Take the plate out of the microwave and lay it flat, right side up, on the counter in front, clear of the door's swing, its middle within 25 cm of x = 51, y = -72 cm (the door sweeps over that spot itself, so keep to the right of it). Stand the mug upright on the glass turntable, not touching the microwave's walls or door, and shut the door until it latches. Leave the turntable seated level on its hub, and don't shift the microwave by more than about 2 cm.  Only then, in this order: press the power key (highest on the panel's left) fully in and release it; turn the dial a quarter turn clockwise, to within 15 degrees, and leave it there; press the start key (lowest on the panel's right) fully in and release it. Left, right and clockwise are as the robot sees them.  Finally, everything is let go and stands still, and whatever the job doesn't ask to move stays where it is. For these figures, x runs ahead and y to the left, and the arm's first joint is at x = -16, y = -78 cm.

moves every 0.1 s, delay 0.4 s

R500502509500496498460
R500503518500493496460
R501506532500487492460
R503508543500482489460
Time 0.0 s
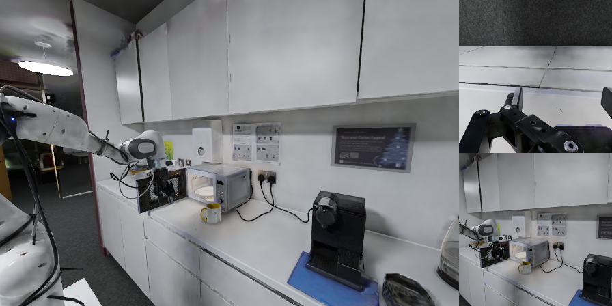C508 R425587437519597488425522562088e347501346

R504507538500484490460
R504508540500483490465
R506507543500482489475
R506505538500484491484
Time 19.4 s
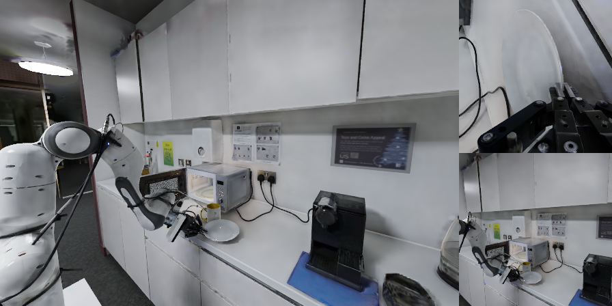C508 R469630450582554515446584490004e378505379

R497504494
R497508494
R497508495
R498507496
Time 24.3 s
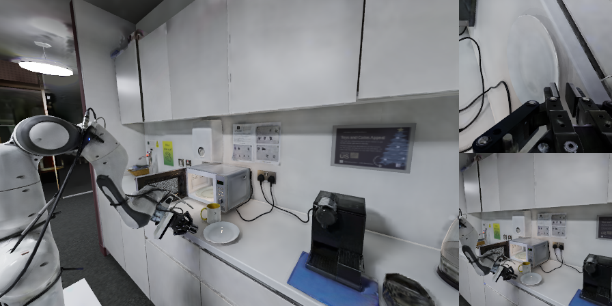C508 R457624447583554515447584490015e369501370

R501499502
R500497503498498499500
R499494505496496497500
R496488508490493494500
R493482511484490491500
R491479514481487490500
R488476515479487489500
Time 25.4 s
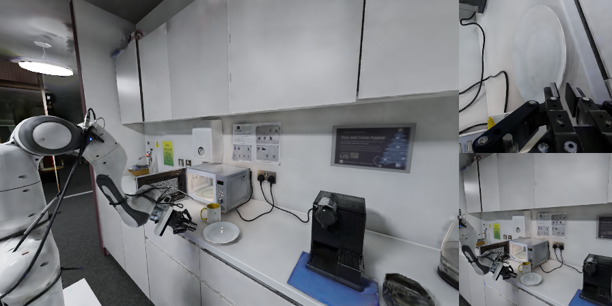C508 R455621451586549516457585469015e368501371

R486485510478487488540
R485488510478487488540
R485490510477486488534
R486491511477486488525
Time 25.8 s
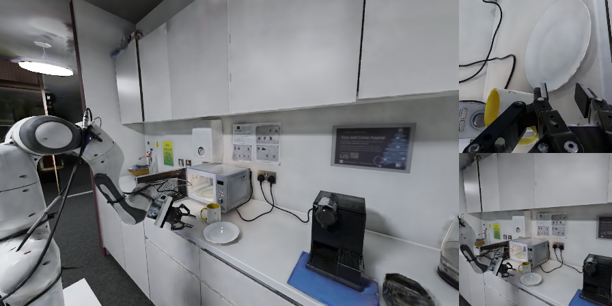C508 R452616456589542519473580446046e366501371

R486492512477485488516
R487493512477485488507
R487494513477485487500
R487495513477485487500
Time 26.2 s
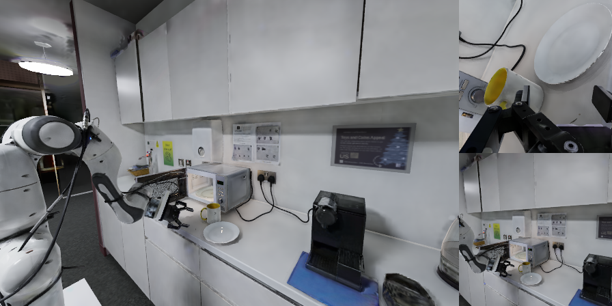C508 R448614460591537522490568427081e365501372

R486496514477485487500
R486496514477485487500
R486495514478486488500
R486495514478486488500
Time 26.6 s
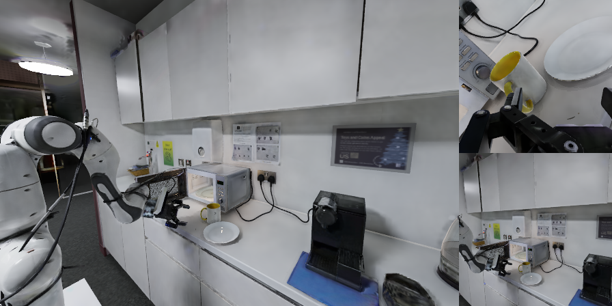C508 R445612463591531527508550414088e364501372

R488495514478485487500
R489495515477485487500
R501498516482488490500
R510500516487491492500
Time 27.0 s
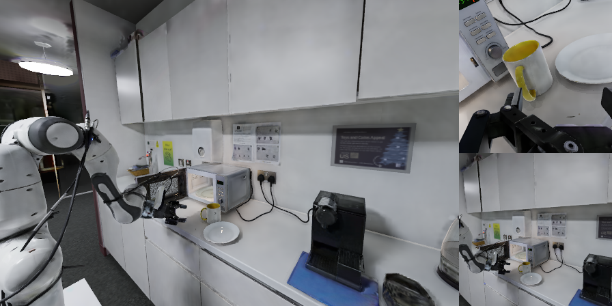C508 R442611468590528533525528407088e364502373

R516502517491494495500
R520504516493496496500
R519504514494497498500
R517504512496498499500
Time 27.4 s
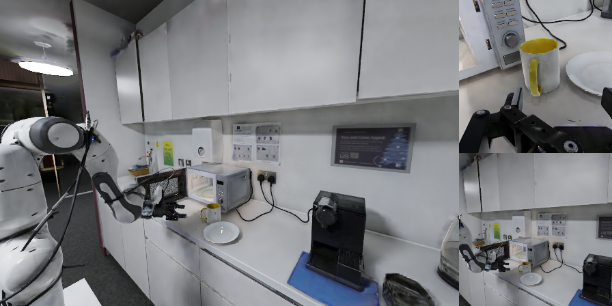C508 R440610472588525540539507408088e365502374

R514504510497498500500
R512504509
R512503508
R512503508
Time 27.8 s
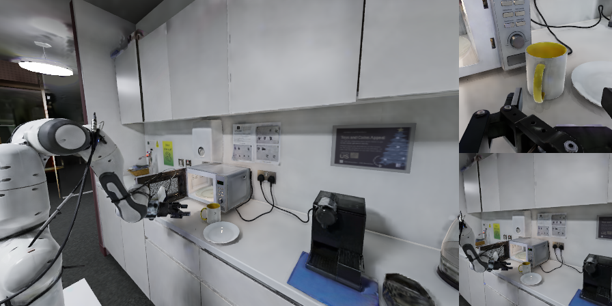C508 R445610475588524541541502409088e367503377

R512503507
R509504506
R506504505
R503503504
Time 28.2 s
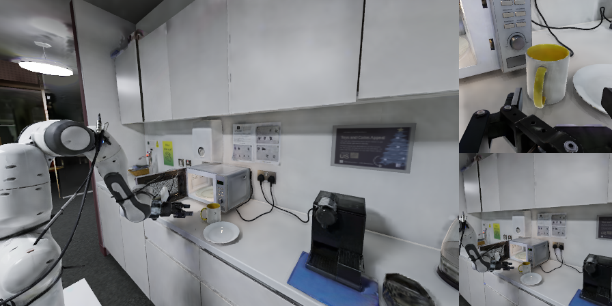C508 R448610477588523541542501409088e369504379

R502502504
R502502504
R502501503
R501501502
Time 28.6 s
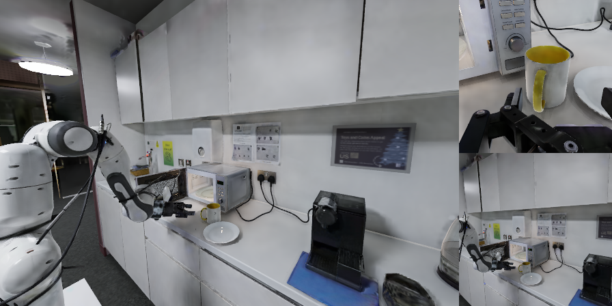C508 R449611477588523540541501409088e370504380

hold
R498501501
R498500501
hold
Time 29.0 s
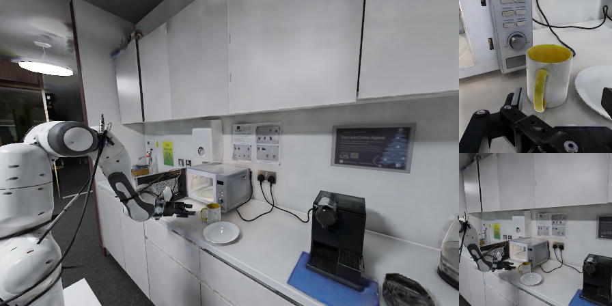C508 R450611478588525541543500410088e370504380

hold
hold
hold
hold
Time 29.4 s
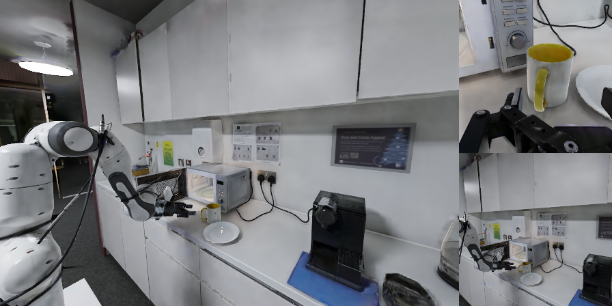C508 R450611478587525542543500410088e370504380

hold
R508502504500501500500
R516504508500502500500
R526508514
R532512518500503500500
R531513517
R527513516
